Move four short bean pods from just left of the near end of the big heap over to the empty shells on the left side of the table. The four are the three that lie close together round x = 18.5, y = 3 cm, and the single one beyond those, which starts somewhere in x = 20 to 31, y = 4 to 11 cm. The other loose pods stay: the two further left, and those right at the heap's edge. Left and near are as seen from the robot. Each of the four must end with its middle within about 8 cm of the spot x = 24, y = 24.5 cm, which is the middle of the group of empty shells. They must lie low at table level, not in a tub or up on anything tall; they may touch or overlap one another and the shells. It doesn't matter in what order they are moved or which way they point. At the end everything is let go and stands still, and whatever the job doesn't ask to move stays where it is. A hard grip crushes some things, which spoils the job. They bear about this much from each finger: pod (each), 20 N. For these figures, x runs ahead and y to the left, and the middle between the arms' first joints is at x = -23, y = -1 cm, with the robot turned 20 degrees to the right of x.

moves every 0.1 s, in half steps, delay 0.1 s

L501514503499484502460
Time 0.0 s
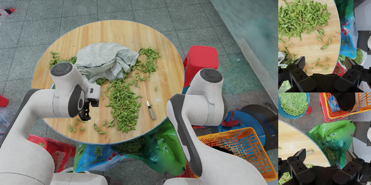C560 R555691329499600499497499400085e551608211 L440690337502600502498502400085e437607218

L500528504496470505460
L502558510496456505460
L502586514496450505460
L505606518497452501464
L506614516498454499474
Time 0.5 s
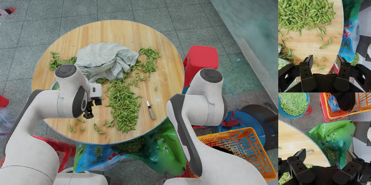C560 R555691329499600499497499400085e551608211 L440696338500600501517501401047e438606220

L505606513498460499484
L505604513498460499494
L506602516498462499500
L507604517498462499500
L507608517498462499500
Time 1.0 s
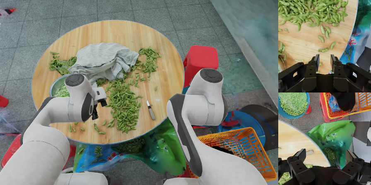C560 R555691329499600499497499400085e551608211 L441716341500600501542501409025e441602233

L507612517498462499500
L506612516498462499500
L506614516498460499500
L507614517498458499500
L507604517496462498500
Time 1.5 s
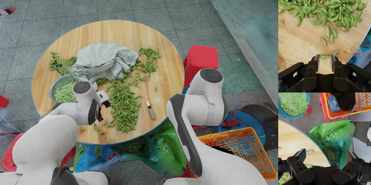C560 R555691329499600499497499400085e551608211 L441734344499600501561501421025e441600250

L506598514496462498500
L506586514498464499500
L503574517498466499500
L504556515500474500500
L504548515500472500500
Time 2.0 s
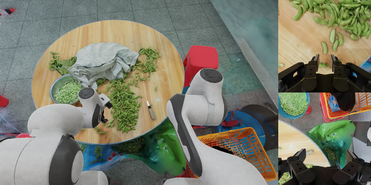C560 R555691329499600499497499400085e551608211 L442748345500600500576500435025e440601266

L502542514500472500500
L503538512499472502500
L502532510499476502500
L503530508500484500500
L501530507500490500500
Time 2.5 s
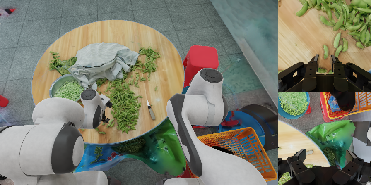C560 R555691329499600499497499400085e551608211 L442752347500600500585500447025e439602274

L499530506
L500530504
L500524504
L500520504
L497514505
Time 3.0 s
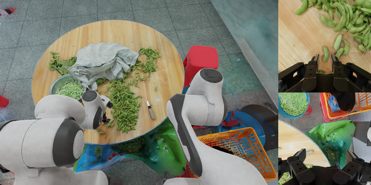C560 R555691329499600499497499400085e551608211 L443756347500600500586500449025e438603277

L497512505
L497510505
L497510505
L498510504
L499508502
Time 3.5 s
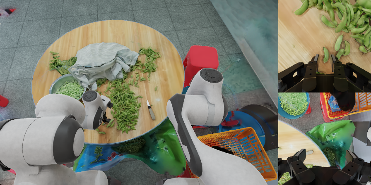C560 R555691329499600499497499400085e551608211 L442756347500600500586500449025e438603278

L499504502
hold
hold
hold
hold
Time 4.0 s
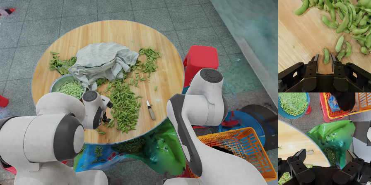C560 R555691329499600499497499400085e551608211 L442757348500600500586500449025e437604280

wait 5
L503504499
L505510498500496500500
L506518501
L506524501
L506530501
L506530501
L508526502
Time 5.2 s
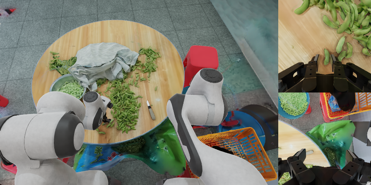C560 R555691329499600499497499400085e551608211 L442759347500600500587501451025e437605282

L507522503
L508514506
L506510505
L506508505
L507506503
